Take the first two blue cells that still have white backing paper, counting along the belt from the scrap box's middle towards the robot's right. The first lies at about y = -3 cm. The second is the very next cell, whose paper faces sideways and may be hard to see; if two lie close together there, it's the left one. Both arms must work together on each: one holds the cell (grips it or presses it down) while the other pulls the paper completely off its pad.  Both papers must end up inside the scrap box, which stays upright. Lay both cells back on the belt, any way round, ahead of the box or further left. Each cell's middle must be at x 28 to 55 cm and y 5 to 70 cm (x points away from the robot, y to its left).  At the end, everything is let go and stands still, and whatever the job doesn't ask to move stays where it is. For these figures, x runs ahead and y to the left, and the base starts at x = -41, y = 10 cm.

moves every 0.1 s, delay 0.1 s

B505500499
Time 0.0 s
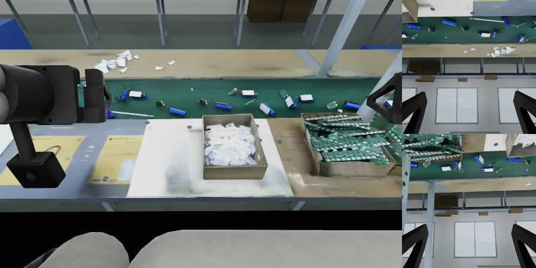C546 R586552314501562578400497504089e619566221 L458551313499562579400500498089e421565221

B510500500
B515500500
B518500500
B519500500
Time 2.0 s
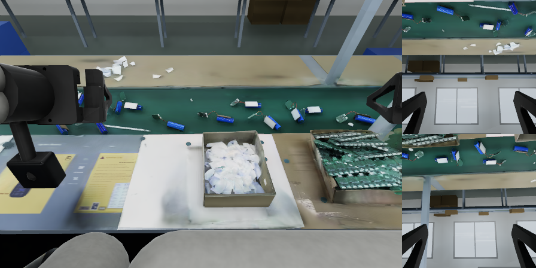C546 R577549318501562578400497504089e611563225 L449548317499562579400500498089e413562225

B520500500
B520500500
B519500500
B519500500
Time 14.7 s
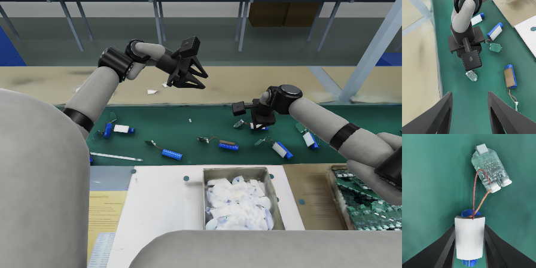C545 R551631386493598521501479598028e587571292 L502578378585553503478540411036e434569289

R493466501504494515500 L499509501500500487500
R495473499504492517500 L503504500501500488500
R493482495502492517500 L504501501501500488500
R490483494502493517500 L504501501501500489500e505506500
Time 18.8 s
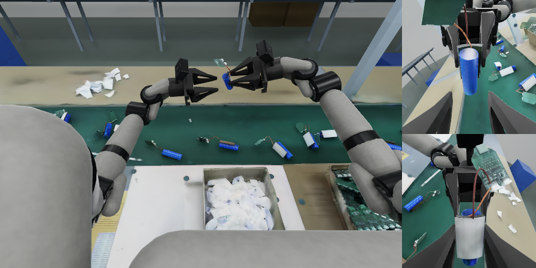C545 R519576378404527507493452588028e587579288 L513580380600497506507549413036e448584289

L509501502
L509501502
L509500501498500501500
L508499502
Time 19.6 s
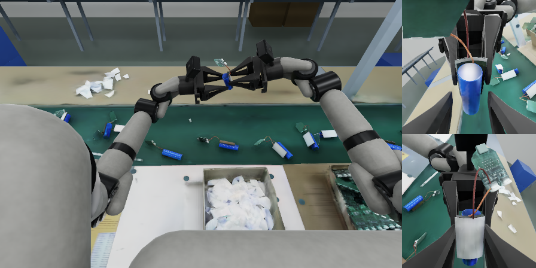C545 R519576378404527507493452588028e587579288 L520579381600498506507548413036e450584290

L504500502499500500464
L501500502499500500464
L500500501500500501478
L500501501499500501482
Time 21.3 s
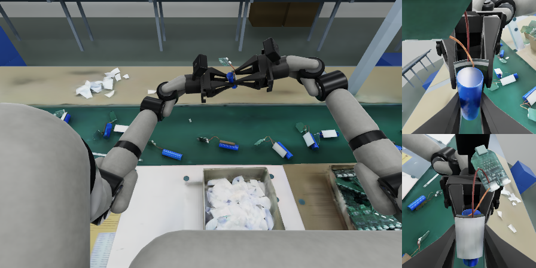C545 R523574377404526505492453588028e589578286 L525578379600497503504548413019e452583291

R523498493491507489500e531480488 L475507506503499517490
R520499490490507487500 L466509510504497521490
R518501488491506488500 L459512514504495522490
R517507484490506488504 L452519518503493523490
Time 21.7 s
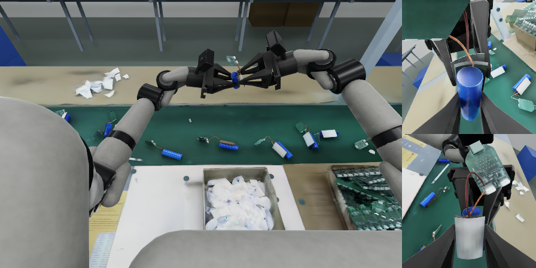C545 R527572373407537507492462592029e597573283 L524578378599516498490553416019e448579293

R510510481490506489500 L461515510503497522490
R503509478491505491500 L482506499505503520490
R502510476491505491500 L482504499506504520490
R505512476491506490500 L475509501505502521490
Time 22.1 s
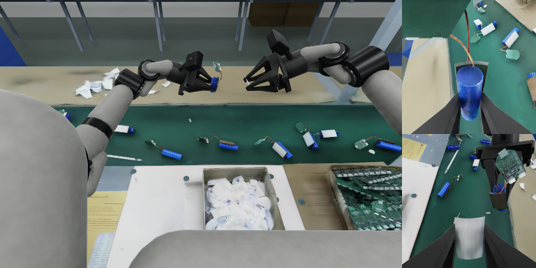C545 R529573364414551508494475597028e605568278 L510584382590544505479552417019e440571293

R504512474491506490500 L473512501504502521490
R502513473491505490500 L473513500504502521490
R502514472491505490500 L473511501505503521490
R501514471491506490500 L472513501505503521490
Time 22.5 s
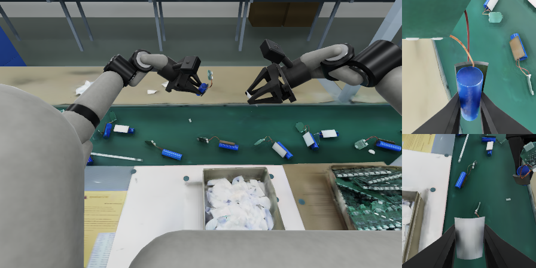C545 R529577353422562506498488599028e611562273 L500590383574567506463548420019e436564294

R501515470491506490500 L472513501505503520490
R500516470491505490500 L471515501504503521490
R500516470491505490500 L471516501504503521490
R500516470491505491500e506481497 L472516501504503520490
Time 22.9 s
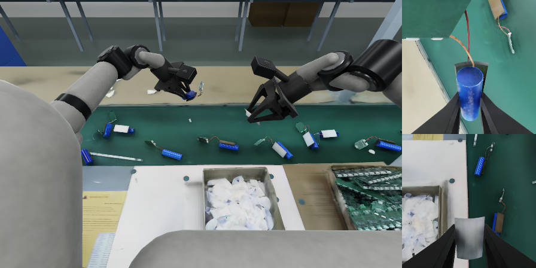C545 R528583341431573502504501600028e614557270 L489597385552585509449540424019e434559294

R500515471492505491500e505479498 L471517500504503520490
R502515472492506489500 L471518500504503521490
R500515472492505489500 L472518501504503521490e496488499
R500515475493505490500 L476517501505504520490e497489500
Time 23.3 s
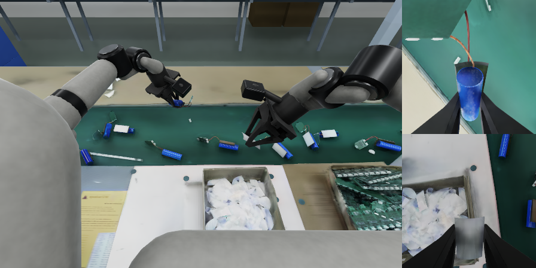C545 R526590327441580495511514598028e615550270 L477605385526596513438527427019e433556294

R501514478494506490500e496481507 L476515503505503520490
R500517478493505490500e493492509 L475517502504502520490
R499517479493505490500 L477517502504502520490
R497521480493505490500 L480520502504503518490
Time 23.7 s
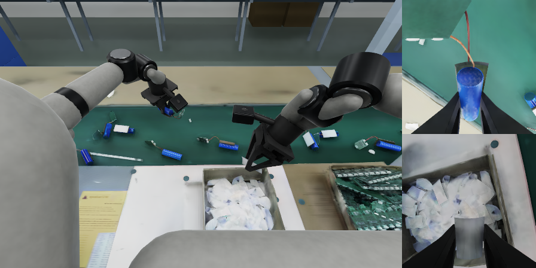C545 R526597316451586489518522596028e614543272 L469612386502599517430514430019e433554294

R495525477491505490500 L481522502504503516490
R496521482492504493500e488512513 L487518502503502511490
R496522487495502496500e493502507 L491520500501501506490
R500520495499502496500 L495521500
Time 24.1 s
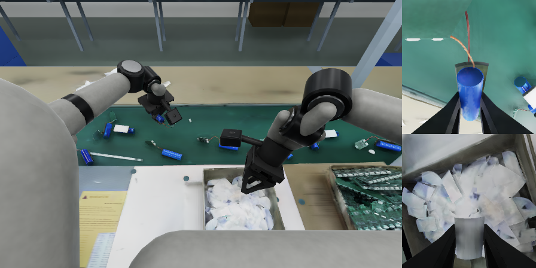C545 R524607306462590480527532591028e609552278 L459621387479595523427500432019e433555294

R501519498500503496500 L496520499500501501490
R498518494498502498500e496501503 L497517499
R500515493497501498500e498492503 L500512499
R502509502 L502509500
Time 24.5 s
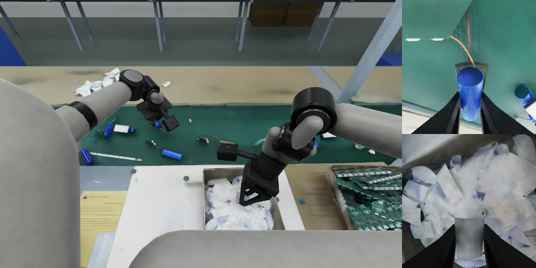C545 R524614302465591478530533589028e608553278 L456628388477595523428499431019e434557294

R502507507 L503508499
R501509503 L504508498
R501509502e499486502 L504508499
R500509501e499482503 L503508499
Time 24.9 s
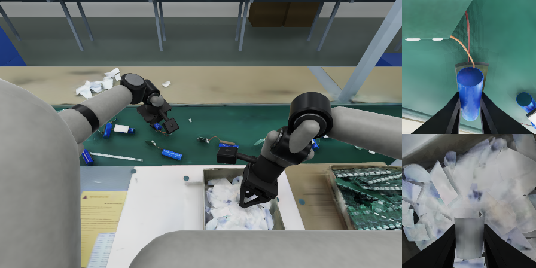C545 R524617303466591478531533589028e607551279 L455630388477595523428499431019e435559294

R503506506 L503508499
R502505508 L503506499
R502505503 L504504499
R502504503e500494500 L504502499
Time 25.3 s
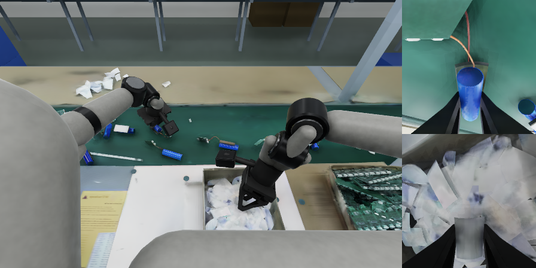C545 R524619302466591478531533589028e607547280 L455633387477595523428499431019e436559294

R502503503e500494501 L504501499
R503501505 L504501499
R501500505 L503500499
R501500505 L503500499
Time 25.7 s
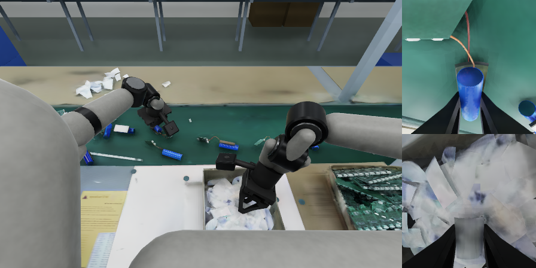C545 R524620302466591478531533589028e607547280 L455633387477595522428499431019e436560294

R501501503 L502500500
R501500501
hold
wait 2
R500500500500500500514 L500500500500500501518
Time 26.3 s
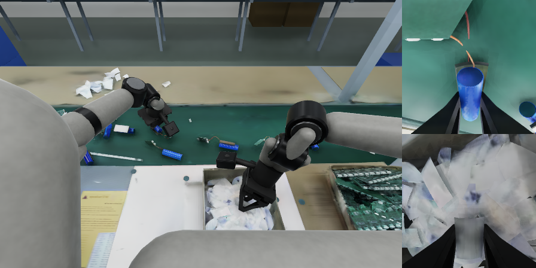C545 R524620303466592479532532589028e607546280 L456633387477595522427499432019e436560294

R500500500500500500514 L500500500500500501518
R500500500500500500510 L500500500500500500517
hold
hold
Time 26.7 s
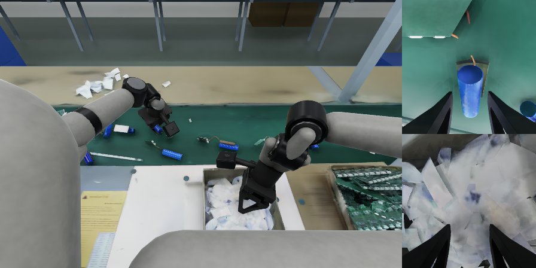C545 R524620303466592479532532589041e607546280 L456633387477595523427499432035e436560294

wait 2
R507489505 L503489497
R513478509 L506478494
R522476516502503500500 L509472492501500499500
R527481518503506499500 L504473492502499498500
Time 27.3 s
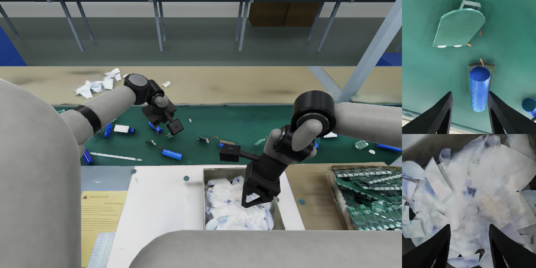C545 R527615306465592480532532589041e608541278 L461628386480595524425501433036e434559293

R529484518502508499500e509469484 L505476490501500497500
R529488519502509499500e507472484 L507480490501501494500
R531492522503511498500 L509481491502502492500
R532497521503513498500 L510482492503502491500
